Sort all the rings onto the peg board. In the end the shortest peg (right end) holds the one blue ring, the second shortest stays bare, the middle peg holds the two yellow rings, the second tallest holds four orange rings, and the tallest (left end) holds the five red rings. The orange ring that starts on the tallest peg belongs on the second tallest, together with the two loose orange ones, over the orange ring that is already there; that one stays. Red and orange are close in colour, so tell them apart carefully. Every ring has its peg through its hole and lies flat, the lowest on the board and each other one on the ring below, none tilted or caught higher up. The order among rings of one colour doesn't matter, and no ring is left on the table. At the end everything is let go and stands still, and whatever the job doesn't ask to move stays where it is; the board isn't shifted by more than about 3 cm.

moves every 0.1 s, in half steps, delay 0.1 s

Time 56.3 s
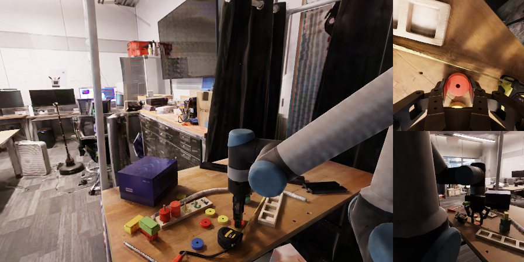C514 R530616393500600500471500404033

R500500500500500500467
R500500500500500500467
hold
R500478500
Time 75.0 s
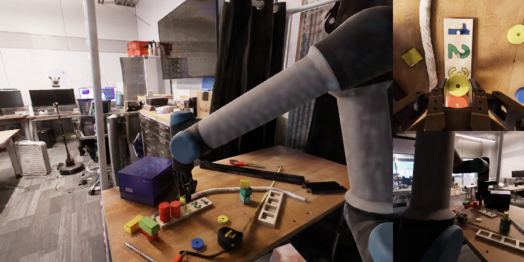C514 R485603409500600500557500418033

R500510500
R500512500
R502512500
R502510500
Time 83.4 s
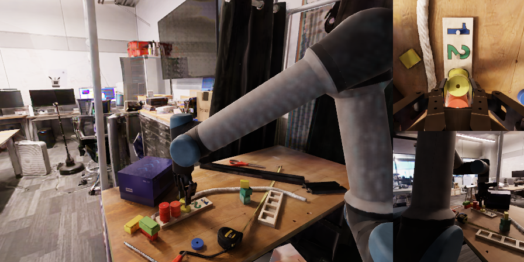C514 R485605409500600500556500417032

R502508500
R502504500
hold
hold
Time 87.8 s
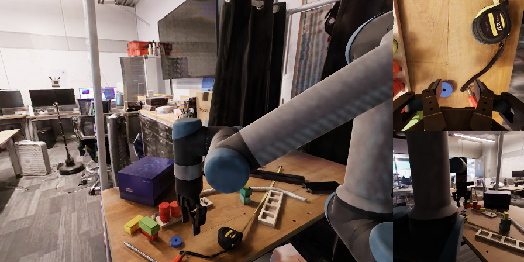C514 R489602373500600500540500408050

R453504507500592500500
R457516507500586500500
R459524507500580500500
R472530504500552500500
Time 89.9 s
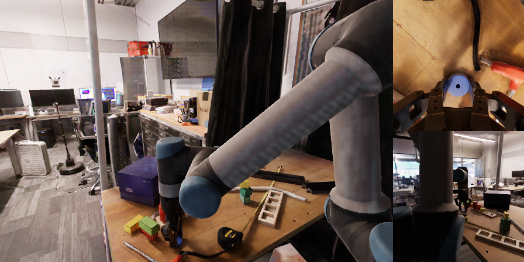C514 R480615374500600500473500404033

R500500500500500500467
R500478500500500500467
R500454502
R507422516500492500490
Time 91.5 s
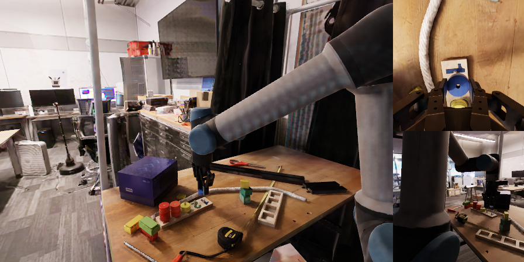C514 R501602419500600500550500413033

R501520510500490500490
R498518502
R500516502
R502510500
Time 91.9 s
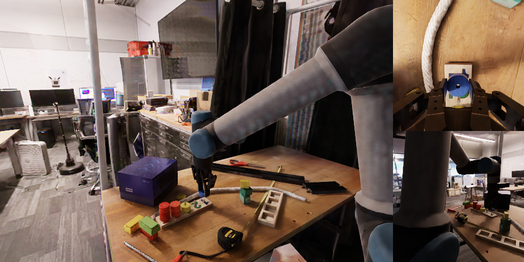C514 R502605421500600500556500417033

R500506500
hold
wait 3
R500508498
R500516498
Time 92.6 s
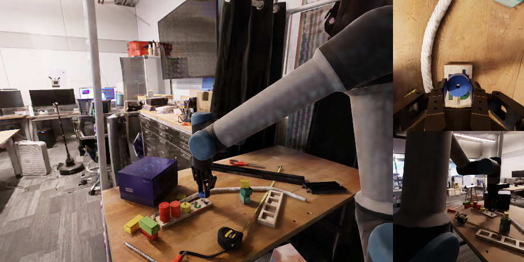C514 R502606421500600500556500417033

R502518498
R500516498
R500512498
R500512500
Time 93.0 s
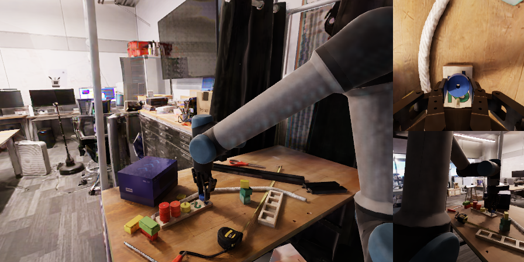C514 R502608421500600500556500417033

R502510500
R502508500
R502506500
R500506500
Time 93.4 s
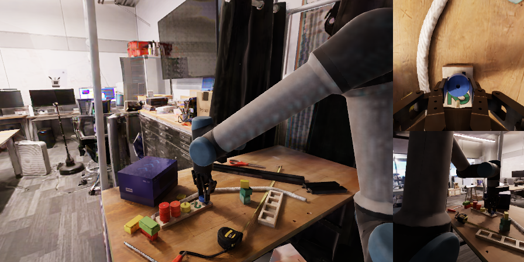C514 R502610421500600500556500417033

R502506500
R502504500
hold
hold
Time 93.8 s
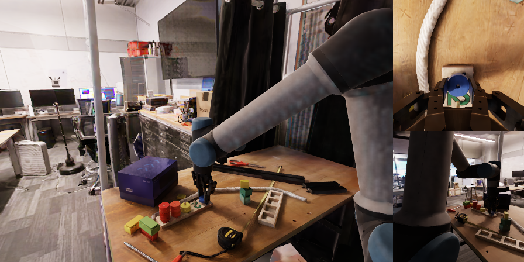C514 R502610421500600500556500417033

R500508500
R500514500
R500512500500500500514
R502506500500500500514
R500502500500500500514
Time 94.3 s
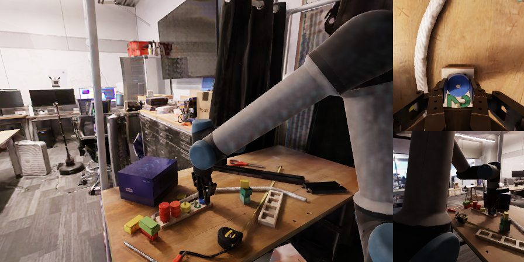C514 R502612421500600500556500417037

R500502500500500500510
R500500500
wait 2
R500474500
R500450500
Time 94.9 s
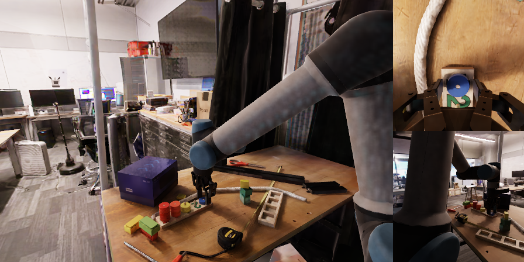C514 R502612421501600500556500417047

R498404498500500500538
R494374498500500502538
R471364482500500502537
R448378469502500502525
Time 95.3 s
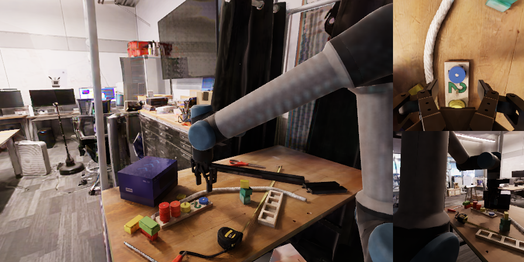C514 R501593420501600499556499417071

R425420453502500500513
R417450449
R431476456
R450482467
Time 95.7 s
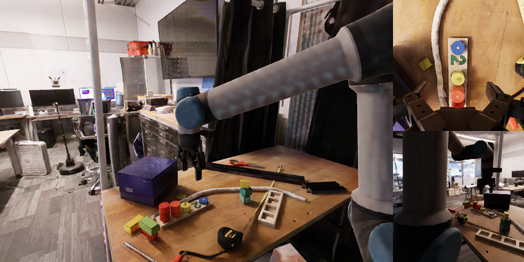C514 R487582411501600500556500417085

R477492487
R488496495
hold
R498496500
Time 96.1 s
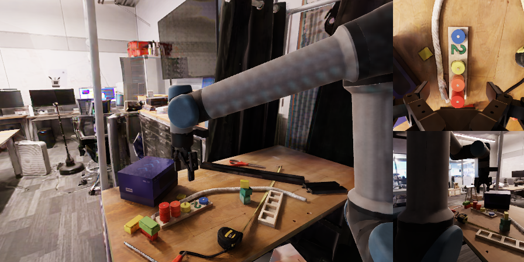C514 R485582409501600500556500417085

hold
hold
hold
hold
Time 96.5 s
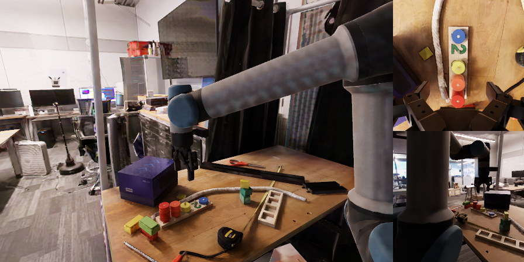C514 R485581409501600500556500417085

hold
hold
hold
hold
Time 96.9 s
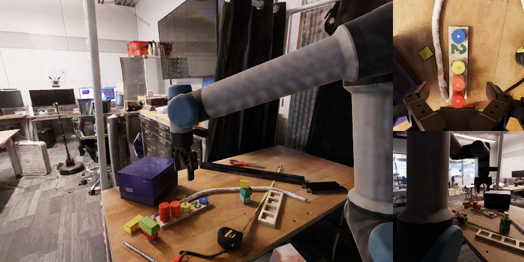C514 R485581409501600500556500417085

hold
hold
hold
hold
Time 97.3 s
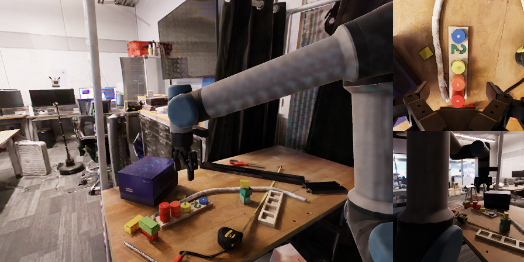C514 R485581409501600500556500417085

done
